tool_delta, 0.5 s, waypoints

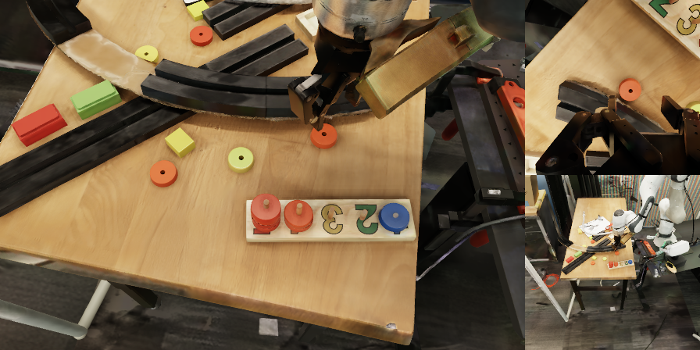R 93 462 329, 2 100 1, -80 2 -60, 54. Camera 544, 0 89 46, 100 0 0

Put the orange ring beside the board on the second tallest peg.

R491497542497499542501
